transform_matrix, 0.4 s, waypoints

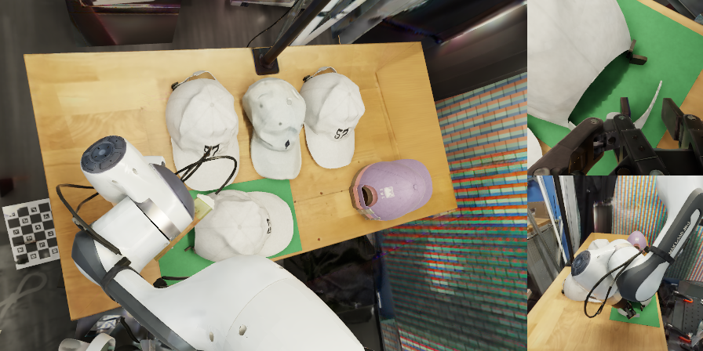R 380 180 52, -28 -45 -85, -80 60 -5, 33. Camera 383 292 886, 19 -35 -92, 15 -91 38
matrix: -0.532 -0.800 -0.277 0.380 -0.666 0.598 -0.447 0.180 0.523 -0.053 -0.851 0.052; gripper: 0.033

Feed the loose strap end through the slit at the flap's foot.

matrix: -0.779 -0.441 -0.445 0.390 -0.339 0.894 -0.294 0.192 0.528 -0.078 -0.846 0.053
